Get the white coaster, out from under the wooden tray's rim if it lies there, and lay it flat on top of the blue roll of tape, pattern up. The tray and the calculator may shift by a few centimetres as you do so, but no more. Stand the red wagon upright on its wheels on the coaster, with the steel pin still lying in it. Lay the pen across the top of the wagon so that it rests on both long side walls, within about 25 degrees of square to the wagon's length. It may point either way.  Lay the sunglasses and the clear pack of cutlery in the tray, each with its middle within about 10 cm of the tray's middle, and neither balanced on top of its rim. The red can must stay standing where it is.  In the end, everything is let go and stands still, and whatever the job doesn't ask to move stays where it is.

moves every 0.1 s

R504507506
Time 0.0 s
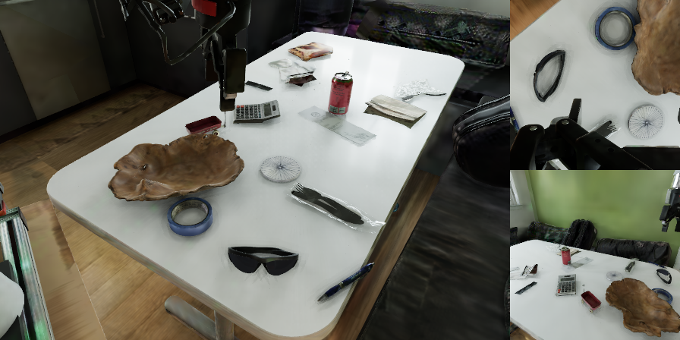C537 R488563385489599509467488594088e398455324

R509513513500499500500
R518526526499497499500
R526537538499495498500
R533547549499494498500
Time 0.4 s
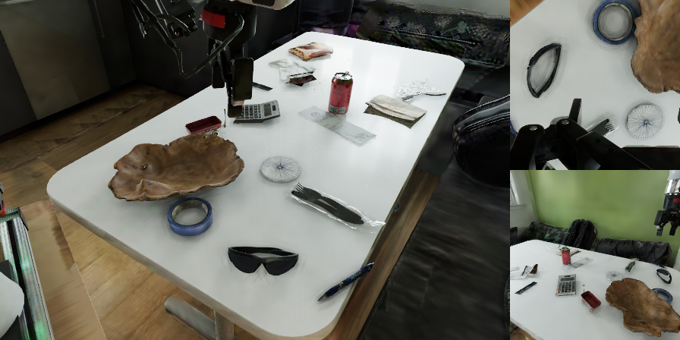C537 R491568389490599508465489593088e402455327

R538553554499493498500
R541556557498492498500
R544557558498491498500
R545557557498490497500
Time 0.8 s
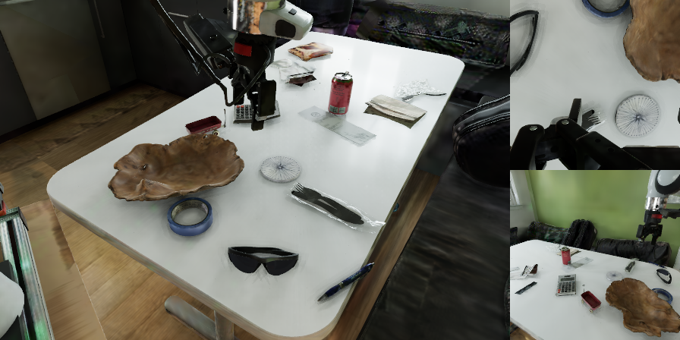C537 R500585406492600505458492590088e421460342

R546557557498489497500
R546556556498489496500
R546556556498488496500
R546556557498489496500
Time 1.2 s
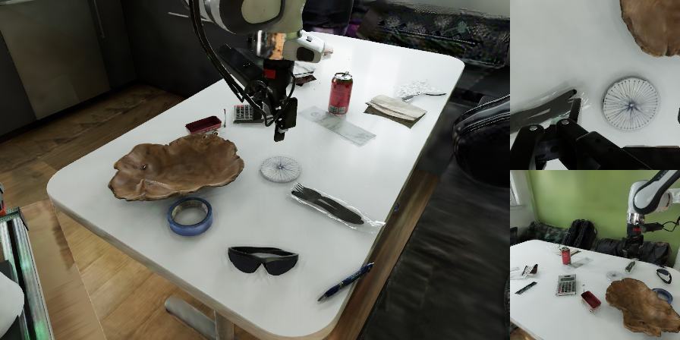C537 R510601420494600503449495586088e437471356

R546556558499489496500
R546555557499490496500
R545554555499490495500
R541549548499491496500
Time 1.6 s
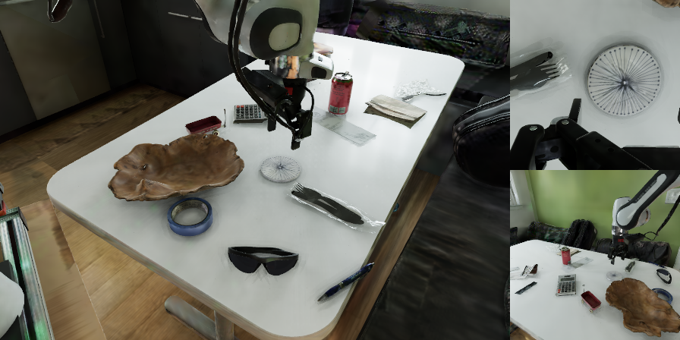C537 R520617435496600501442497581088e448486368

R536543542500492496500
R531535533500494497500
R526528526500495497500
R521523519499496498500
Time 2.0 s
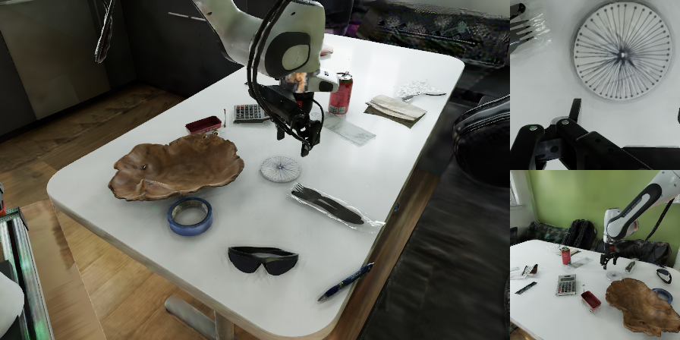C537 R527628444498600501439498579088e454499375

R516520514499497498500
R512519509499497499500
R509519505499497499500
R507513503499497499500
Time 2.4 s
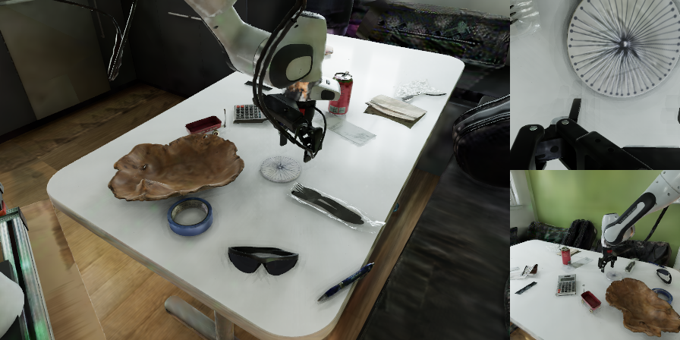C537 R528634446498600501438498579088e456505377

R507507503
R507502503
R507499503
R506498502
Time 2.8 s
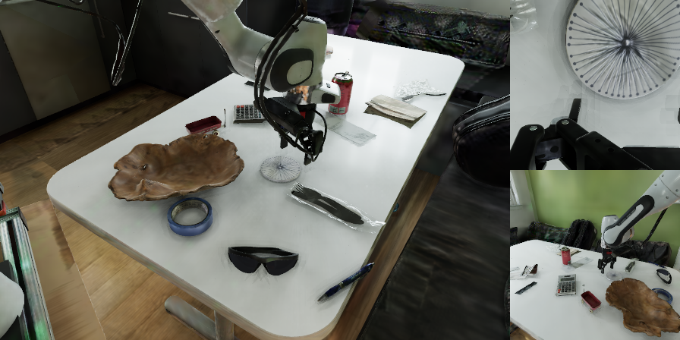C537 R529636447498600501438498578088e457507377

R505498501
R504499500
R502500500
hold
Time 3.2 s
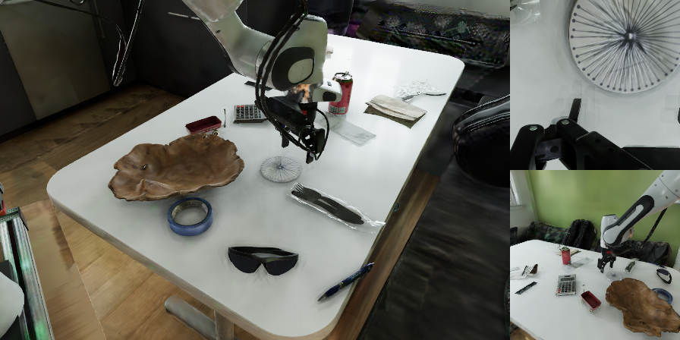C537 R530635447500600501436499577088e457507377

hold
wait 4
R499504498
R498509497
R497514496500499500500
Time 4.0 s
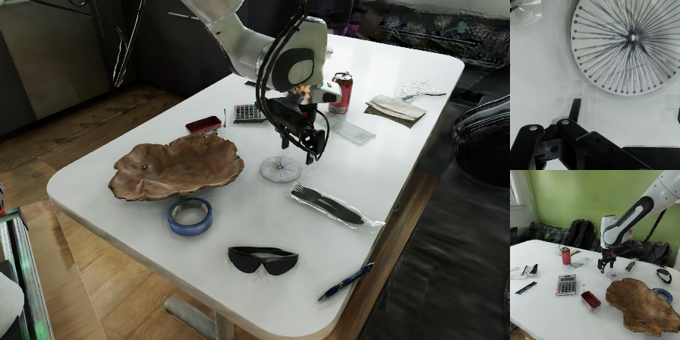C537 R530637446499600500436500577088e457508378

R497517496500498500500
R497513496
R497508497
R497503498
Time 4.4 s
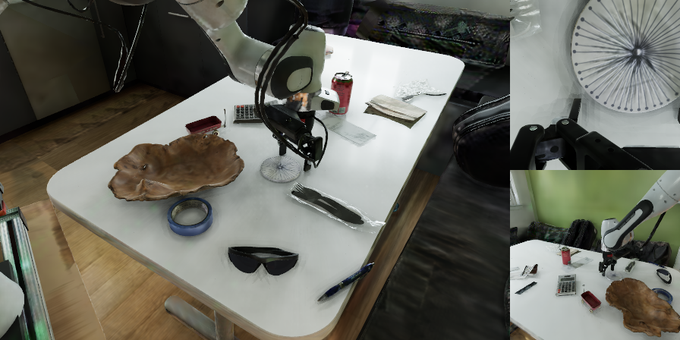C537 R529640445498600499435500576088e457510378

R497500497
R495499496
R494499495
R493499494
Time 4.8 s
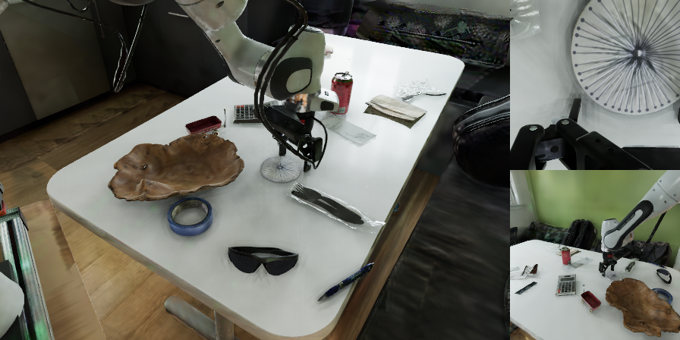C537 R529641445498600499435500576088e457510378

R491498493
R490498492
R489498491
R489498491
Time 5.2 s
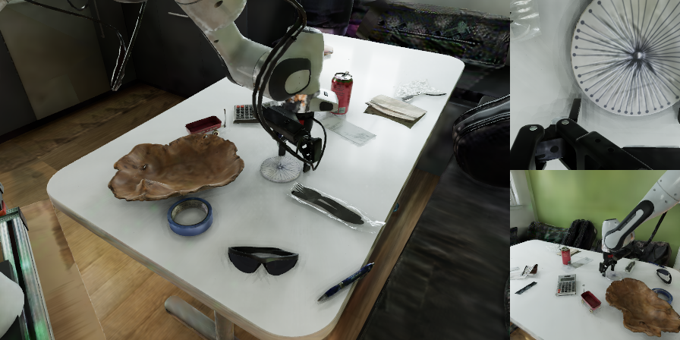C537 R528641445499600499435500576088e457509378

R489498491
R490498491
R490498492
R491498493
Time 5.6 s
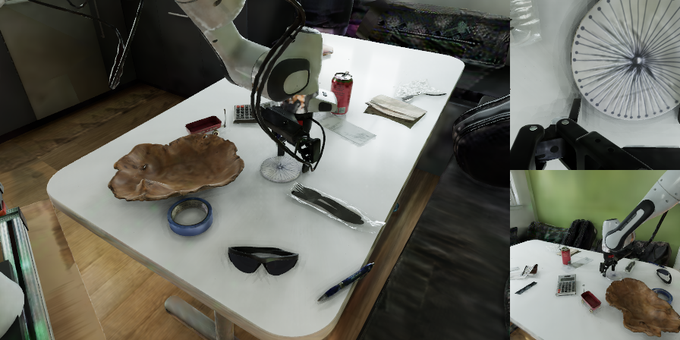C537 R527641444499600499435500576088e457508378

R492498493
R492498493
R492498494
R492498494
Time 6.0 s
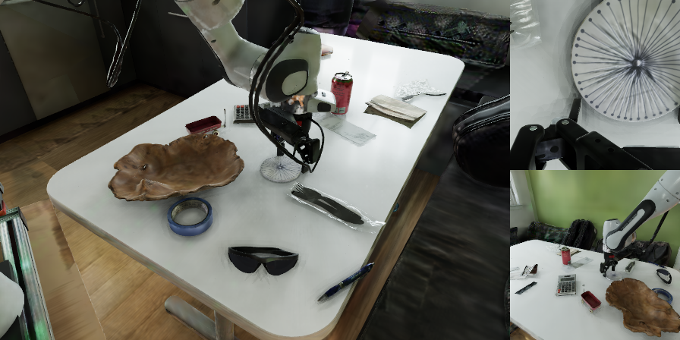C537 R527641444500600500435500576088e457507377

R493498494
R495499496
R497499497
hold
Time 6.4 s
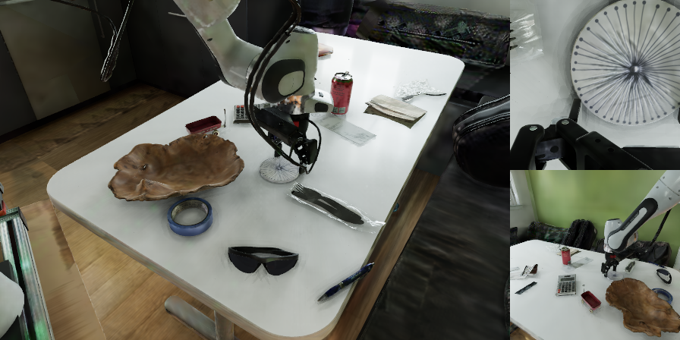C537 R525640442500600500435500576088e456505377

hold
R501501501
R501501502
R501501502
R501501502
R501501502
R501501502
R501501502
R501501502
R501501502500499500500
R501501502500497500500
R501501502
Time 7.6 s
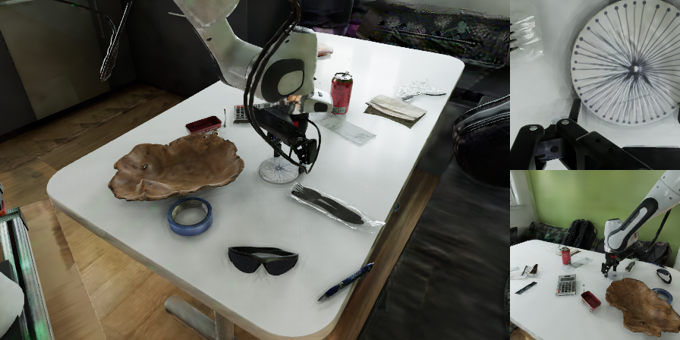C537 R525640442500600500434500575088e456505377

R501501502
R501501501
R501501500
R500501499
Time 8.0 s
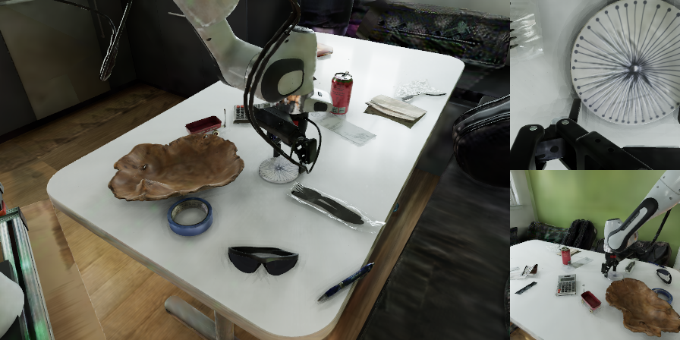C537 R525640442500600500433500574088e456505377

R500501499
R499501499
R499501499
R500501499
R500501499
R500501499
R500501499
R499501499
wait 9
R499502499
R498504498
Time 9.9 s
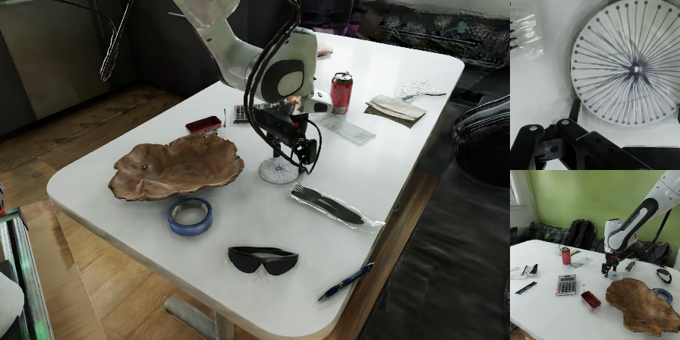C537 R525640442500600500433500574088e456505376

R498503498
R498502498
R498500498
R498499498
R497499497
R497499497
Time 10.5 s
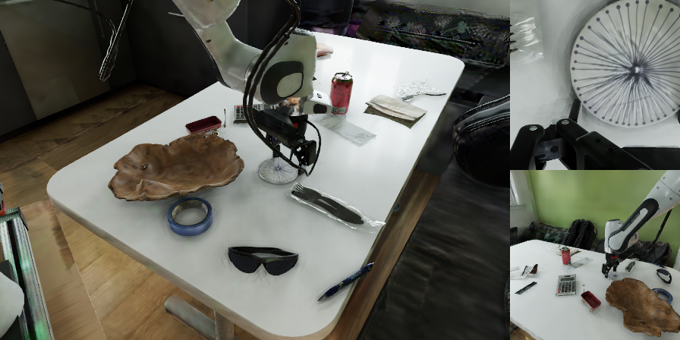C537 R525641442500600500433500574088e456505376

R497499497500500500491
R496498496500500500491
R496499496500500500492
R496499496
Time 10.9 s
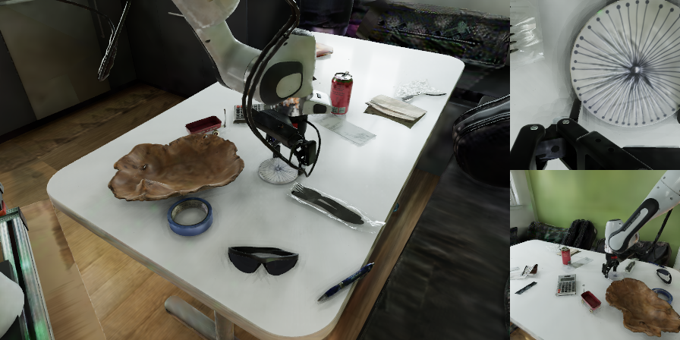C537 R525641442500600501433500574087e456504376

R496499496
R496499496
R496499497
R497499497
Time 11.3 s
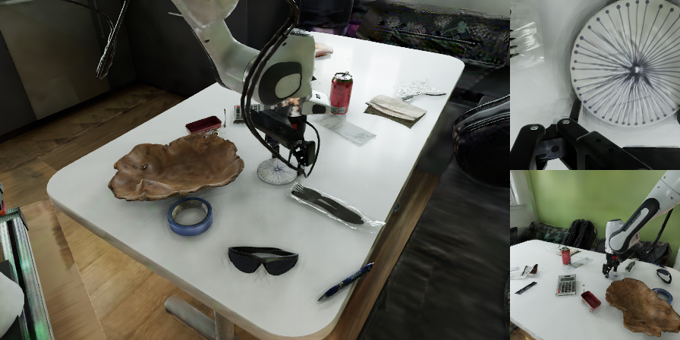C537 R524641441500600501432500574087e456504376

R498499498
hold
hold
hold
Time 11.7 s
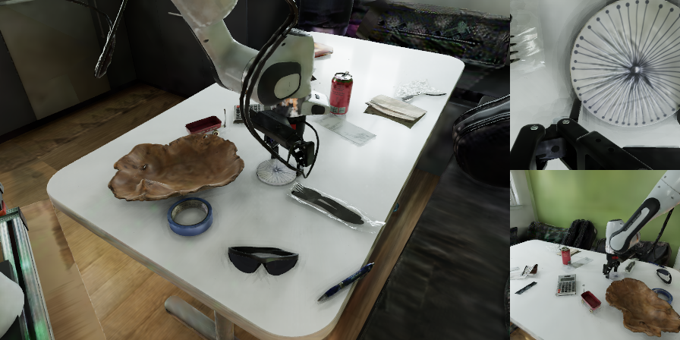C537 R523641440500600500432500574087e456503376

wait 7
R501489501
R501479501
R501459501
R500442501
R489437487500505500490
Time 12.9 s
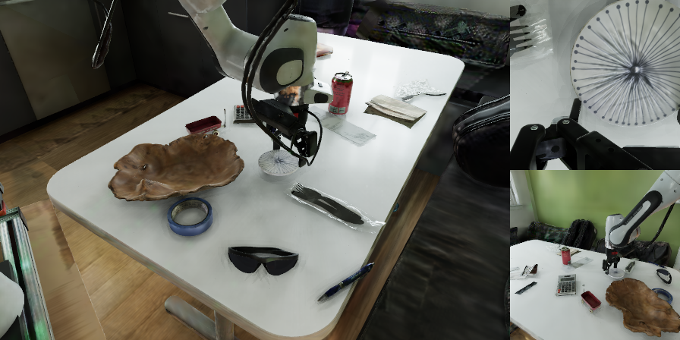C537 R524632441500600500433500574087e454498374

R477440473500509500490
R462457454500520501490
R451472440500528501490
R446484433501536500490
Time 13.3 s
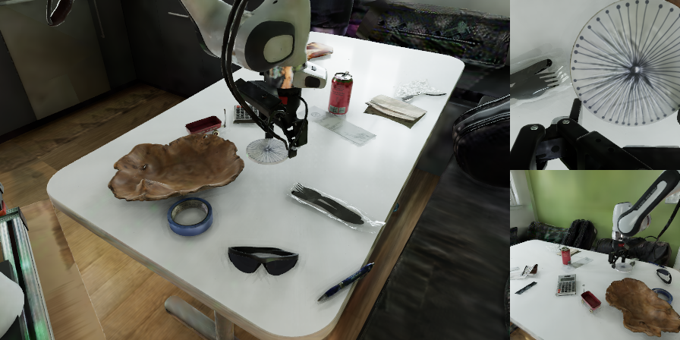C537 R516620430499600499446500584087e447484367

R445490432501540499490
R445492433501543498490
R446491437502544498490
R447489439502545497490
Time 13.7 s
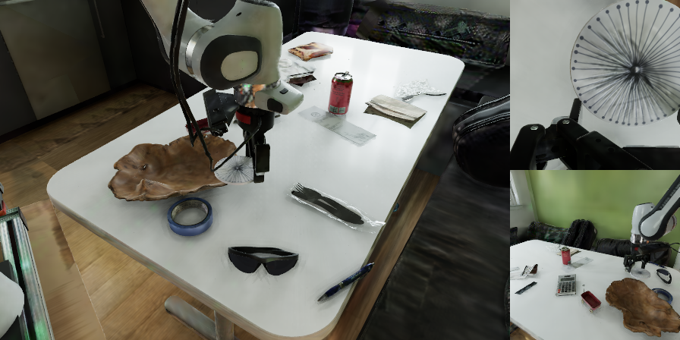C537 R501621409497600498484502599087e438473360

R449489440502545497490
R451492442502542497490
R453495445503539496490
R462502456503532496490
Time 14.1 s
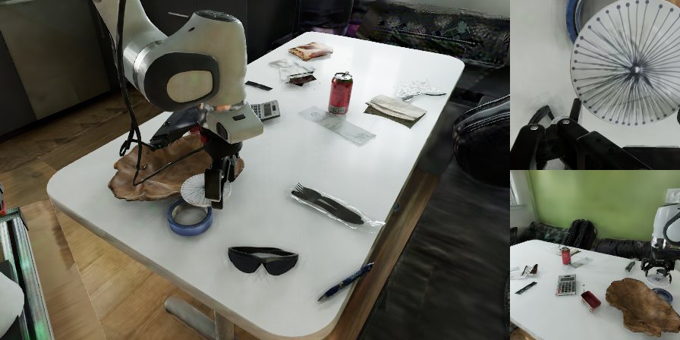C537 R485622389498600497523503597087e430466353

R470508465503526497490
R483513480503519497490
R493517491502513497490
R502517501502509497490
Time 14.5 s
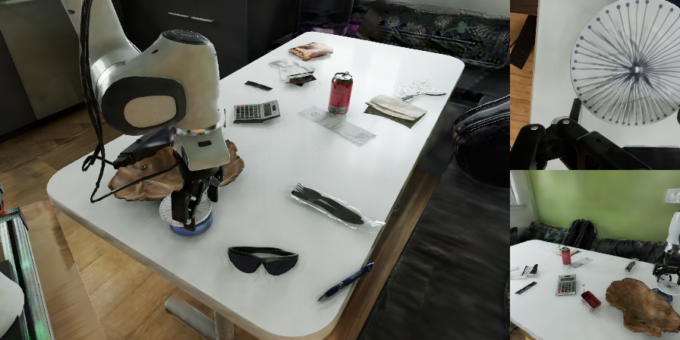C537 R477626380498600499539502592087e428464352

R507519506502506497490
R510519508502504497490
R512518507501503497490
R514517506501502497490
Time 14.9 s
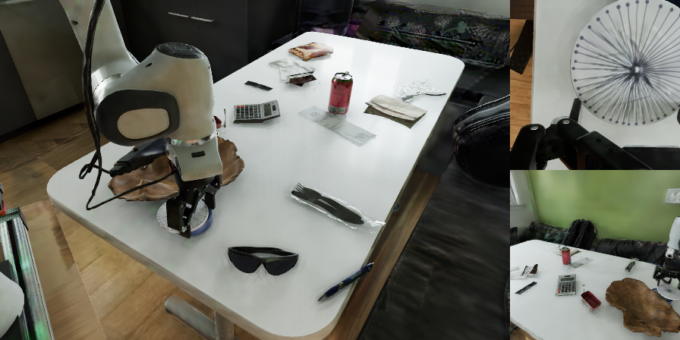C537 R475630380498600499542502591087e431467355

R515516507501501498490
R516512509502501498490
R517509509502501498490
R517506509502501497490
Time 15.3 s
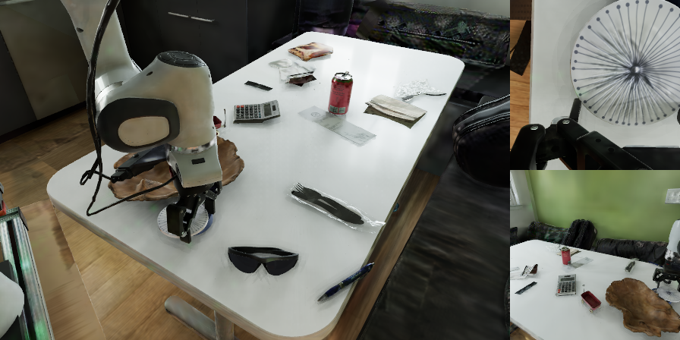C537 R475633380498600499543502590087e433468356

R516504509502501497490
R515503509502501497490
R515503509
R513503507
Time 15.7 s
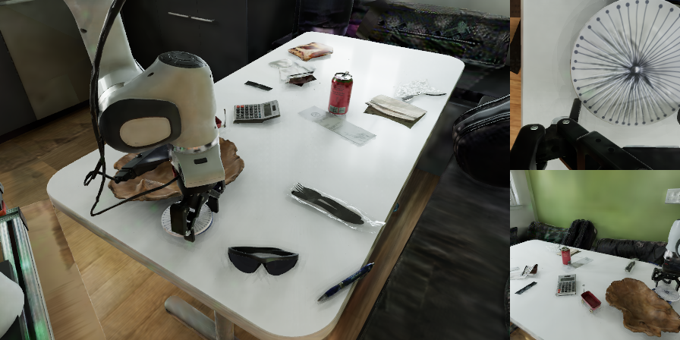C537 R477633381500600500543500590087e434469357

R509503504
R505502502
hold
hold
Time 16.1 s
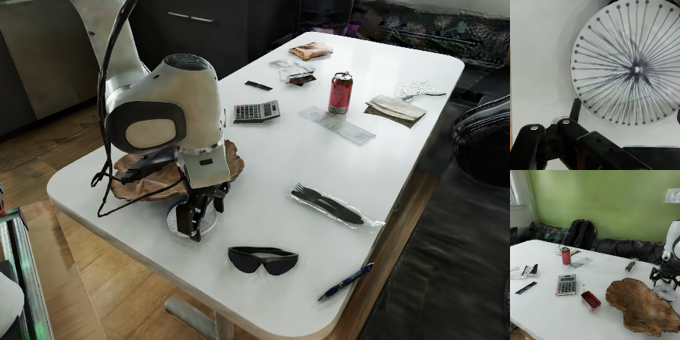C537 R479634382501600500543500590087e436470358

hold
R498498500
R498498500
R499498500
R499498499
R499498499
R499498499
R499498499
R498498501
R497497503
R495497505
R494497507
R493498508
R492498509
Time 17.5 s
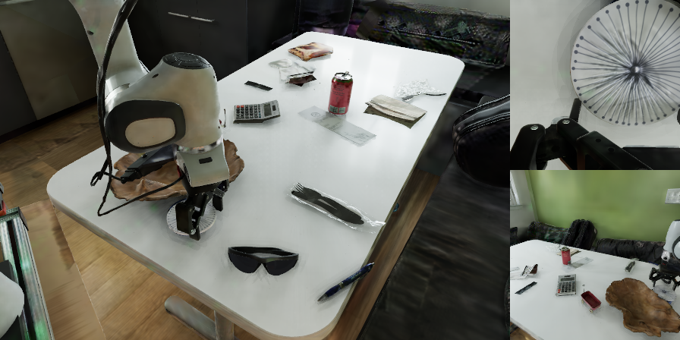C537 R479634383501600500542499591087e435470358

R493498508
R494498507
R495498505
R496498504
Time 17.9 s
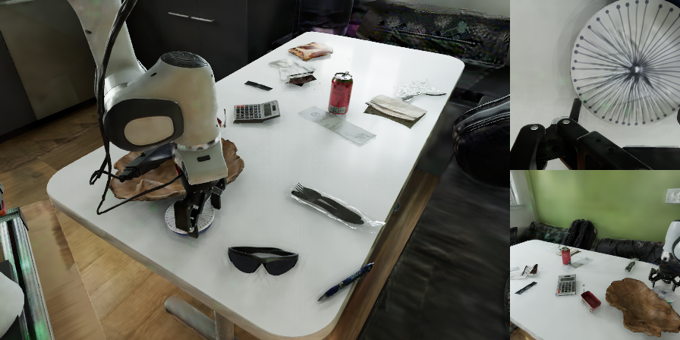C537 R478634384501600501542499591087e435470359

R497498503
R497498503
R497498503
R498498501
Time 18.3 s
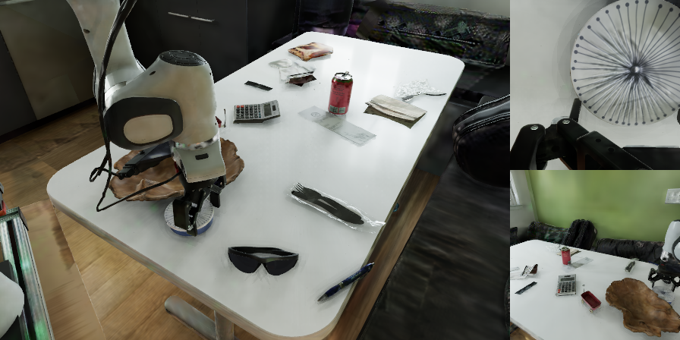C537 R477634386501600501543499590087e434470359

hold
R500499497
R499500497
R499500497
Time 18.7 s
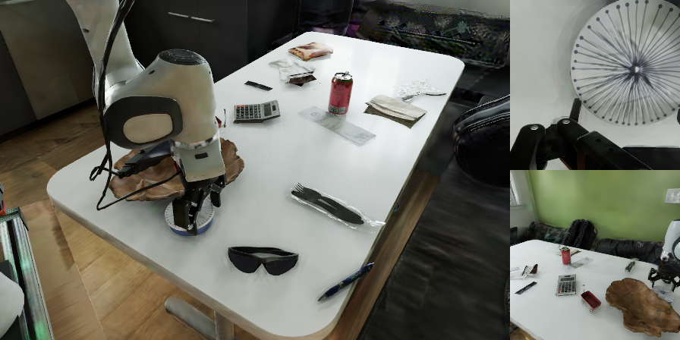C537 R477633385501600501544499590087e434470359

R498500499
hold
hold
hold
hold
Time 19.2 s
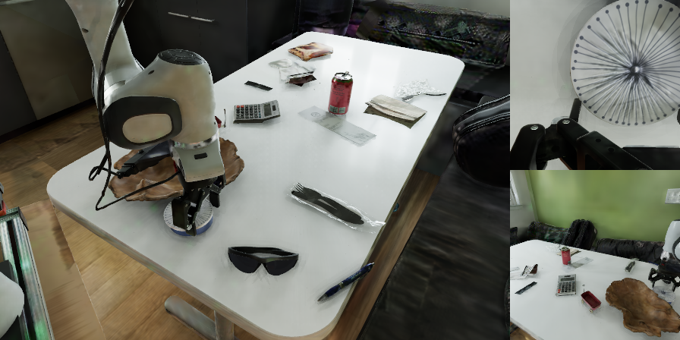C537 R477633385501600500544499590087e434470359

hold
R500501500
R501502500
R501502500500499500514
R501502500
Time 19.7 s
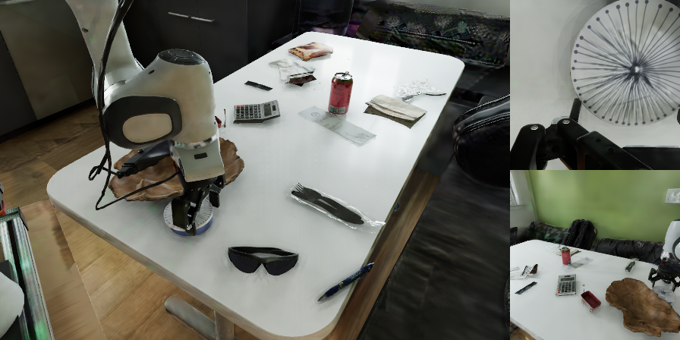C537 R477633385501600500544499590088e434470359

R501502500
R501502500
R501502500
R501502500
R501502500
R501502500
R501502500
R501502500
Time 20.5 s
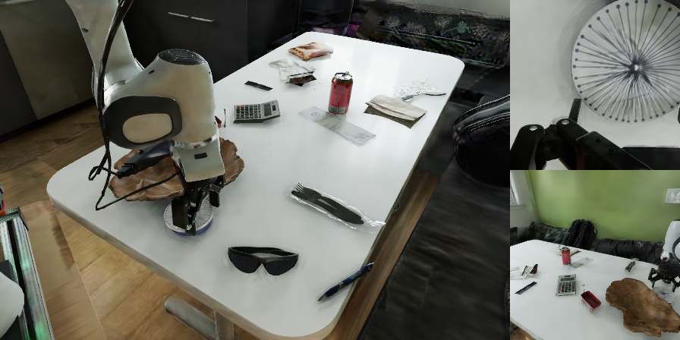C537 R477633385501600500543499590088e434470359

R506499497
R511495495
R511478495
R510462496
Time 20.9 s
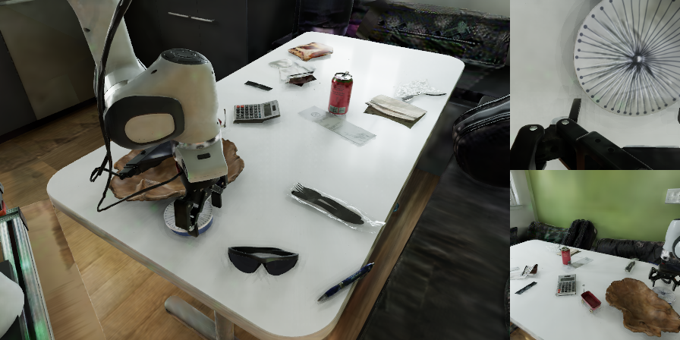C537 R479632384501600500542500591088e433469357

R514444492500494501500
R517432490501490500500
R531440476501485500500
R543453463501480500500
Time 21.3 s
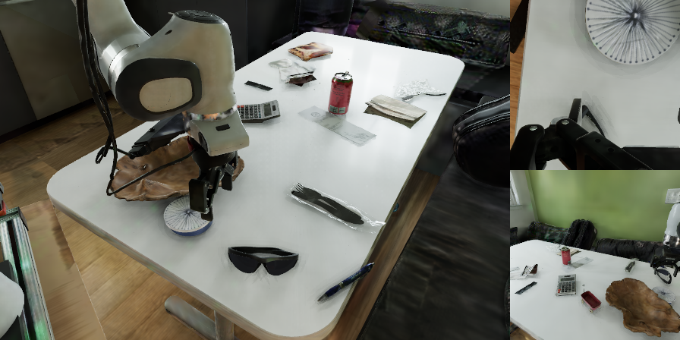C537 R487616380501600500531500595088e426462347

R551472453501479501500
R557487450500479501500
R550496460499483501500
R542501472500488501500
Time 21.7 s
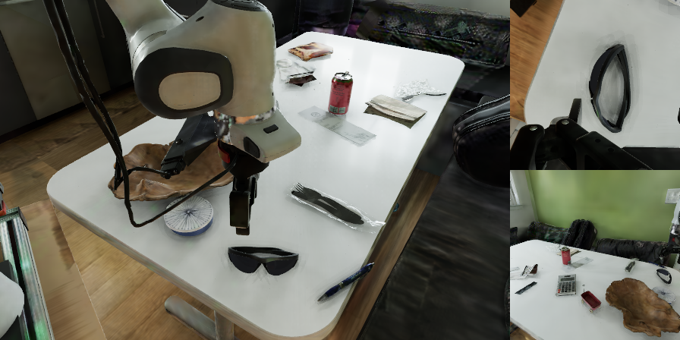C537 R501610364501600500511500599088e426460340

R526504488500493501500
R515506497500497501500
R508505502
R505504504
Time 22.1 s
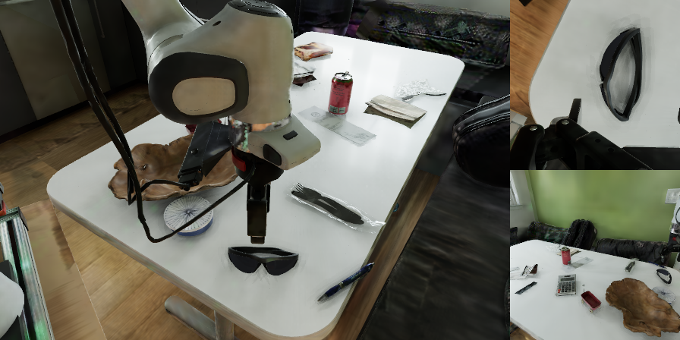C537 R505611362501600500506500600088e428461341

R505502504
R505502504
R504502504
R503502503
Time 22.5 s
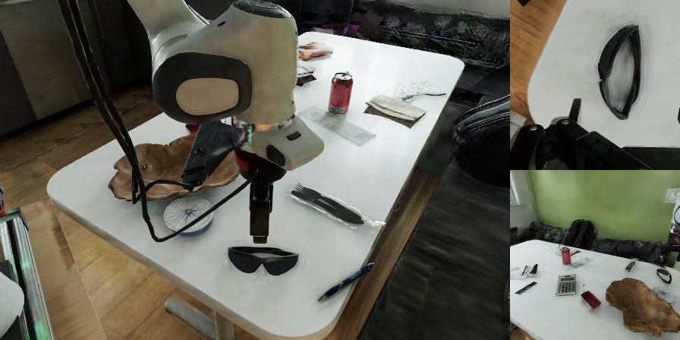C537 R506611362500600500507500600088e429462342

R501502503
R500501502
hold
hold
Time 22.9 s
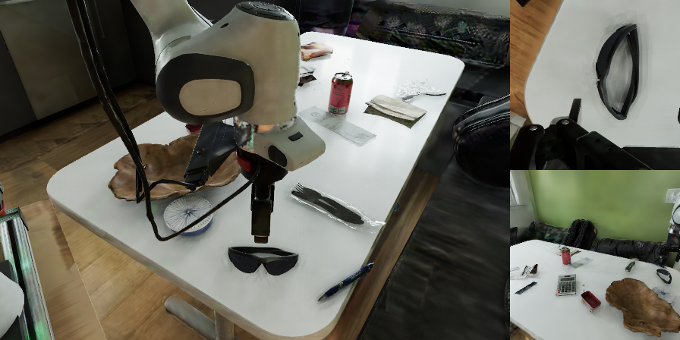C537 R507611363500600500507500600088e430462342

hold
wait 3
R500509500
R500520500
R500535500500501500500
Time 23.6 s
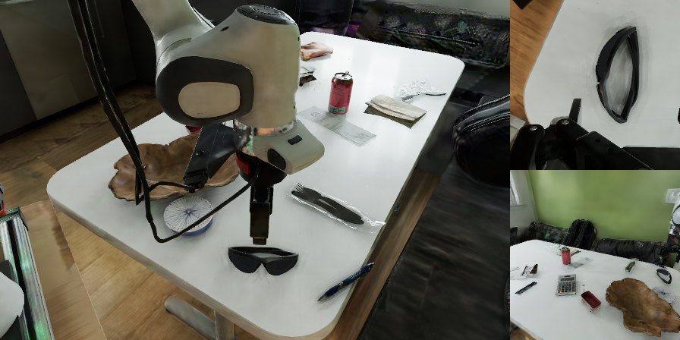C537 R506613363499600501508499600088e431463344

R502548501499502499500
R505550500
R507548498
R508539498
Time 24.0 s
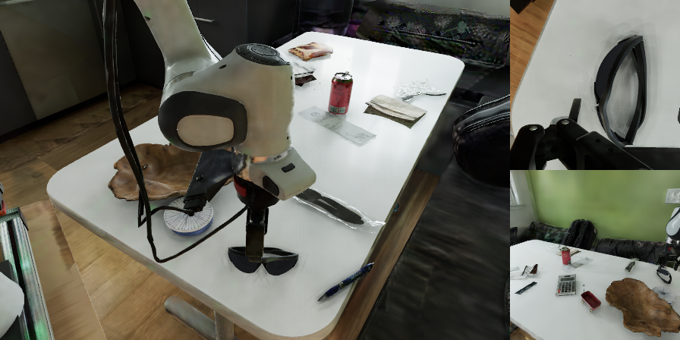C537 R505626363498600500509500600088e439469350

R509531498
R509524499
R508520499
R507518499
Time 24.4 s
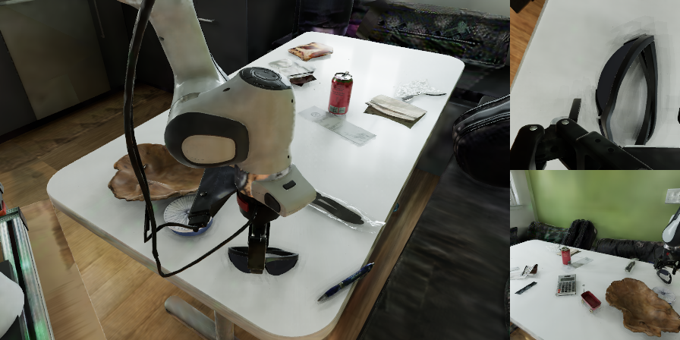C537 R505632363498600499509501600088e444473353

R506517499
R505514499
R505512500
R505507500
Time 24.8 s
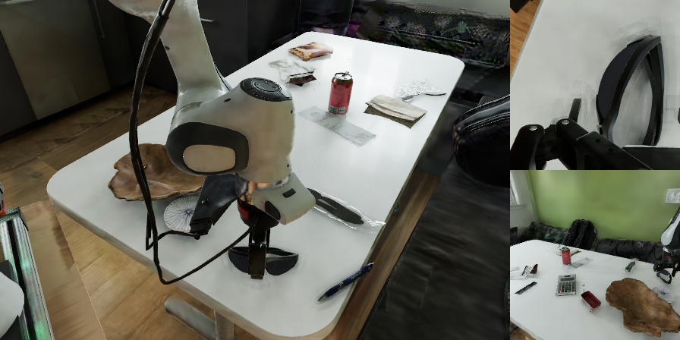C537 R505636363498600499509501600088e447476354

R505502500
R505500500501500498483
R505500499501500498483
R504500499501500498487
